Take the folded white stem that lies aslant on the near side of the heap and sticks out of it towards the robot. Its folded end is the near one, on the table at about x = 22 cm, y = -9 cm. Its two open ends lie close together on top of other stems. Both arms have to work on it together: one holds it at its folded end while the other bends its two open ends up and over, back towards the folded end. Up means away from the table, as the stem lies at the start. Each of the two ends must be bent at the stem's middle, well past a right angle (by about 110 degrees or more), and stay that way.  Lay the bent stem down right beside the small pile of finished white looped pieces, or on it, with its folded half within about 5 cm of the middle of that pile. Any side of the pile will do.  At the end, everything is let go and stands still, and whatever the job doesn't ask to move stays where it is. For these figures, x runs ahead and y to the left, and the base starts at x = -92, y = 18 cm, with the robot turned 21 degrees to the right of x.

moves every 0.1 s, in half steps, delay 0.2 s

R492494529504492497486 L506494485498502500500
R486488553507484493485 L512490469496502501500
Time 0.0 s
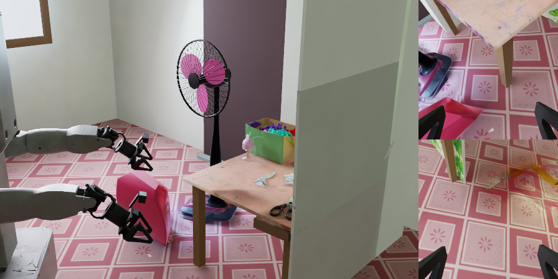C520 R454702583580561500512484402089e302673575 L439703729577562517508516402089e290673705 E500540

R480488568509480491493 L517484462494504501500
R476492562509480491486 L521478458494504499500
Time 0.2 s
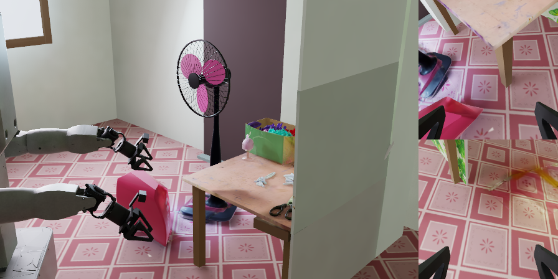C520 R454701587581559504515486402078e302673575 L439703729576563516508516402089e290673705 E500540

R477490558509482491486 L521480460494504499500
R477490556509482493493 L519484460494504499500
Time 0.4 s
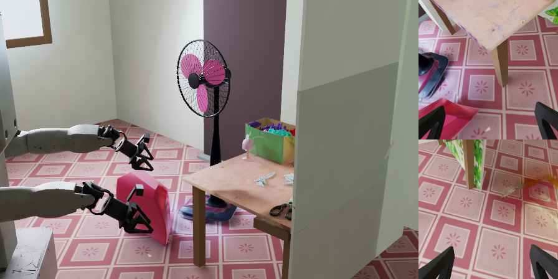C520 R452700595582556513522489403071e299672574 L441701726576563515507515401089e291673704 E500540

R478488562509482493486 L519484460494504499500
R480488562509480491486 L517482460494504501500
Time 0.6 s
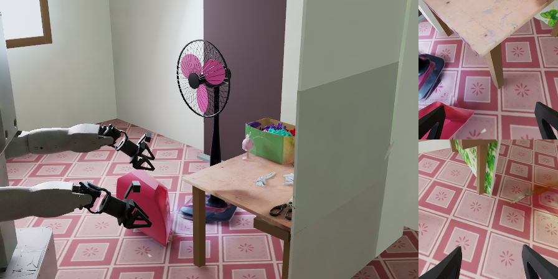C520 R450699602583552520528491404059e298672574 L442700722576563513506513401089e293673703 E500540

R481488560509482491493 L517482460494504501500
R479490558507482491486 L519480460494504499500
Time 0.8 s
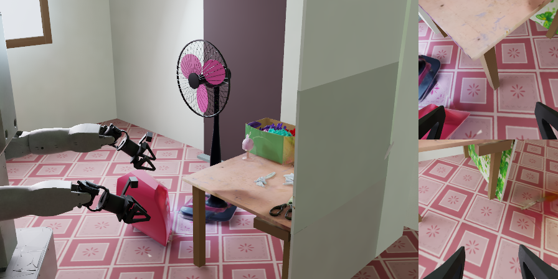C520 R448697609583549528535494407048e296672573 L444699718576564511505512401089e295673701 E500540

R478488562509480491486 L519482458492504499500
R479490560509480493493 L519484460492504501500
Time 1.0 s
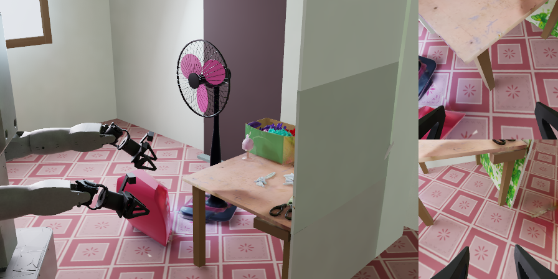C520 R446695616582545535541496409041e296672573 L445697715576564509504510401089e296673700 E500540

R481490556509482493486 L519482460494504501500
R483488560509482491486 L519482460494504499500
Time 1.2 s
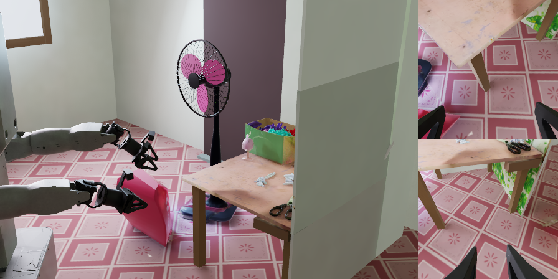C520 R444694623581541543548497412029e295672573 L447696711576565507503508400089e298673699 E500540

R483488556507484491493 L517484462494502499500
R490494533505490495500 L509492473
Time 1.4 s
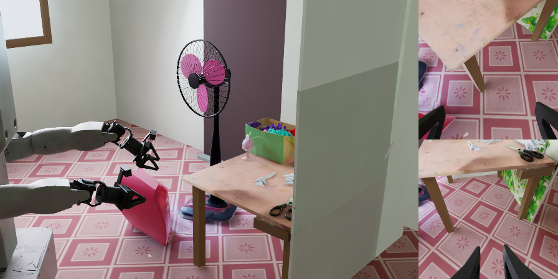C520 R442692630579536550554499416018e295672572 L449694708576565505502506400089e300673697 E500540

R493498521504492497486 L509492477496502501500
R495496524504492497486 L509492479e510498503
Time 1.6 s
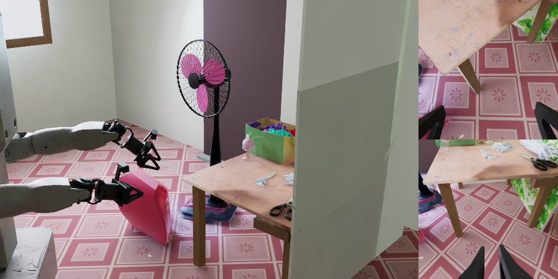C520 R440691636577533555558499419014e295672573 L450693704576565503501504400089e301673695 E500540

R495492526504492497500 L510490481496502500500e509498505
R495492524502492496500 L510492483
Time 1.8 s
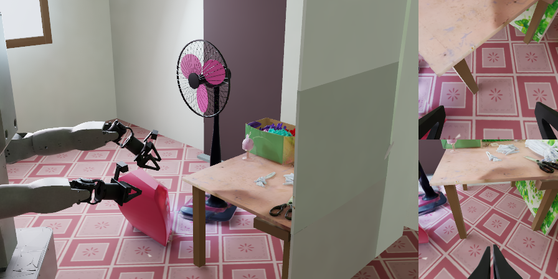C520 R439691638576531557560500420002e295672573 L450692702575566502501503400089e302672694 E500540

R498494516502494496500 L505496495
R499498510 L505498493
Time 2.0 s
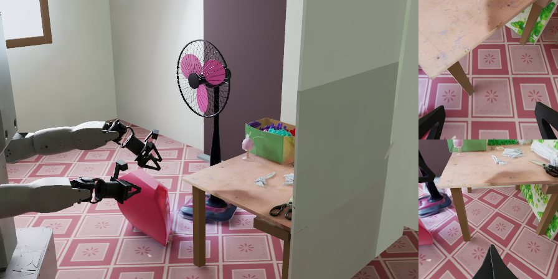C520 R438690642574529560563500422000e295672573 L451691699576565500500501400089e303672695 E500540

R499498508502496498500 L505498493498502500500
R497498510 L505496493
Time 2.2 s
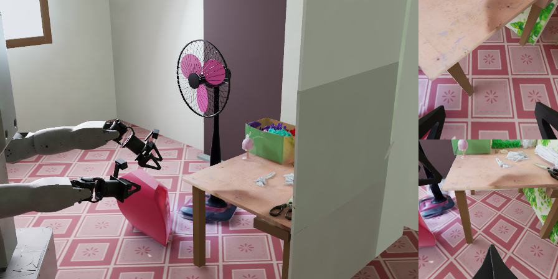C520 R438689644574527562564500424000e296672573 L452690699576565501500501400089e303672695 E500540

R499498510502496498500 L505496493
R499498510 L503498490e505498511
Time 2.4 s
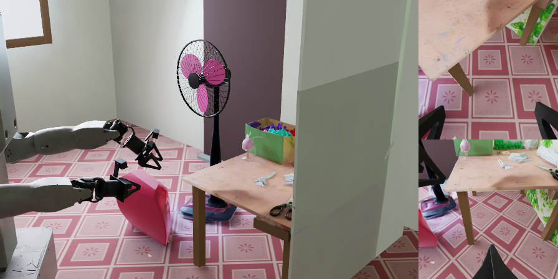C520 R438689645573526563566500424000e296672573 L452690699576565501500501400089e304672695 E500540

L503500490e505498511
L503500492
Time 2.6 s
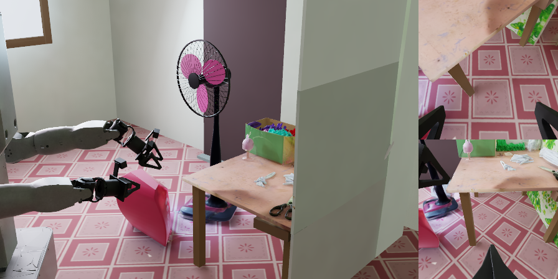C520 R437689646572526564567500425000e296672573 L452690699576565500500501400089e304672695 E500540

R501500494 L501500506
R503500494 L501500506
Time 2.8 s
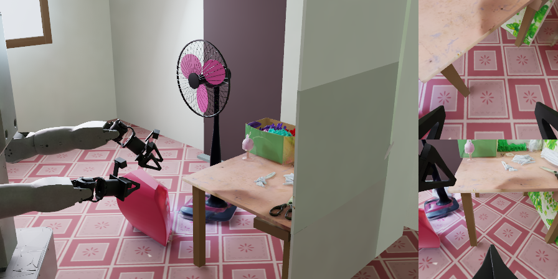C520 R437689647572525565567500426000e296672573 L452690696576565498498499400089e304672695 E500540

R500500496
hold
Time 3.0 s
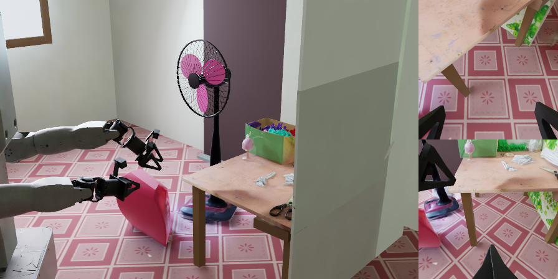C520 R437689647572525565567500426000e296672573 L452690696576565499499500400089e304672695 E500540

B505500500
B510500500
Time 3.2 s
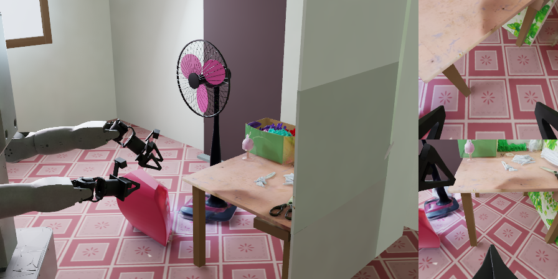C520 R437689647572525565567500426000e296672573 L453690696576565499499500400089e304672695 E500540

B515500500
B518500500
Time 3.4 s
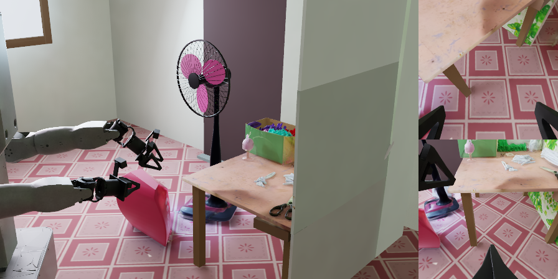C520 R437689647572525565567501426000e296672573 L453690697576565499499500400089e305672695 E500540

B519500500
B520500500
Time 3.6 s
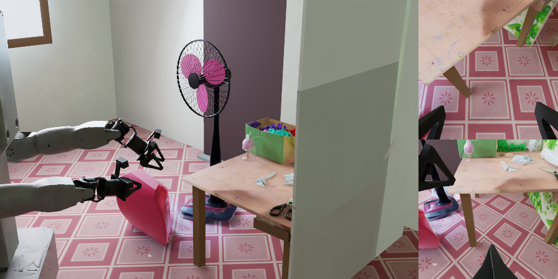C520 R439689647572525565567501426000e298672574 L455690697576565499499500400089e306672696 E500540

B520500500
B520500500
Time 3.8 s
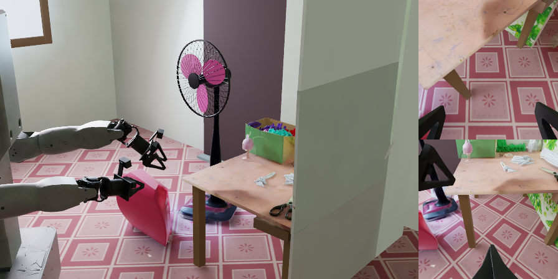C520 R441689647572525565567501426000e301672574 L457690697576565499499500400089e309672696 E500540

B520500500
B519500500
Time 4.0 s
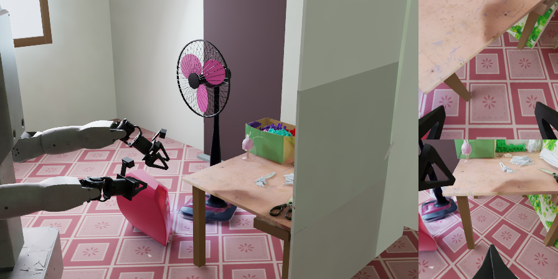C520 R444689648572525565567501426000e303672574 L460690698576565499499500400089e311672696 E500540

B519500500
B519500500
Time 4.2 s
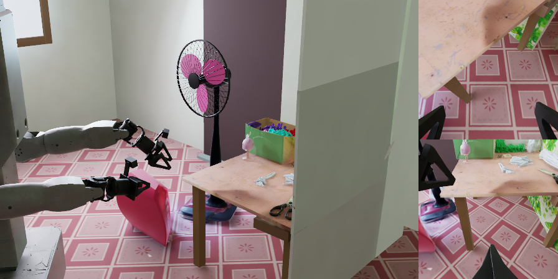C520 R447689648572525565567501426000e306672574 L462690698576565499499500400089e314672697 E500540

B519500500
B520500500
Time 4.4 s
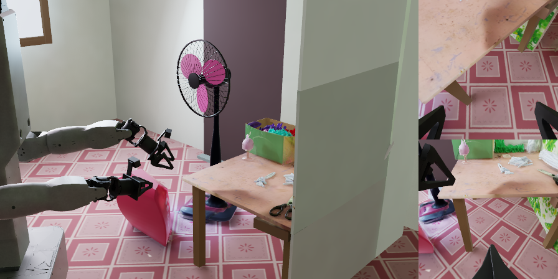C520 R449689648572525565567501426000e308672575 L465690698576565499499500400089e316672697 E500540

B520500500
B520500500
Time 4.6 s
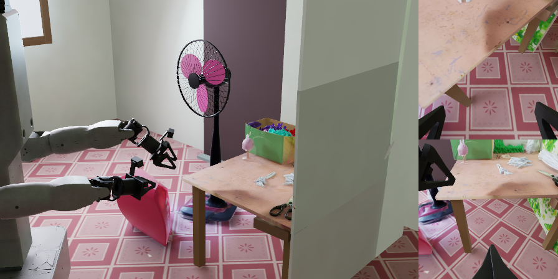C520 R451689649572525565567501426000e311672575 L467690699576565499499500400089e319672697 E500540

B520500500
B520500500
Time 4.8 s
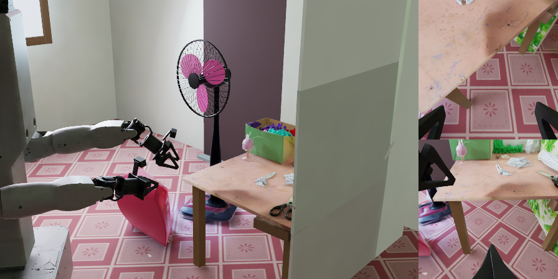C520 R454689649572525565567501426000e313672575 L470690699576565499499500400089e321672698 E500540

B519500500
B519500500
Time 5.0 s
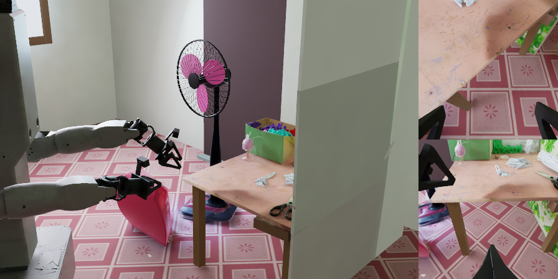C520 R457689649572525565567501426000e316672576 L472690699576565499499500400089e324672698 E500540

B519500500
B519500500
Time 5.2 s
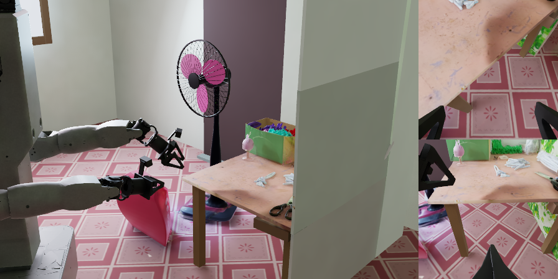C520 R459689650572525565567501426000e318672576 L475690699576565499499500400089e326672698 E500540

B520500500
B520500500
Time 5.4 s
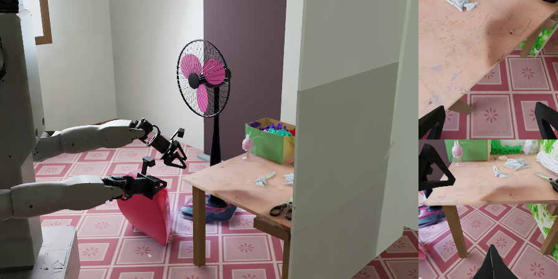C520 R462689650572525565567501426000e321672576 L477690700576565499499500400089e329672698 E500540

B520500500
B520500500
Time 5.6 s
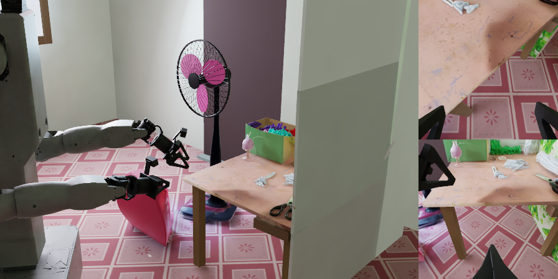C520 R464689650572525565567501426000e323672577 L480690700576565499499500400089e331672699 E500540

B520500500
B519500500
